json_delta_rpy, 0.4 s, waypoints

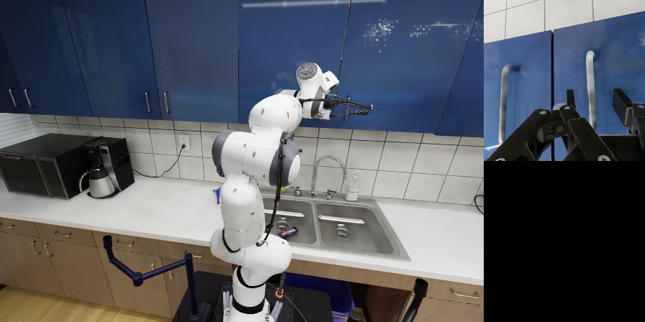R 590 -233 861, 82 -29 -50, 33 94 0, 44. Camera -556 -90 1069, 90 18 -40, 20 -98 0

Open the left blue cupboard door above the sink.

{"arm": {"position": {"x": 0.4, "y": -0.2, "z": 0.5}, "rotation": {"roll": -0.1, "pitch": 0.0, "yaw": 0.1}, "grip": 0.04}}
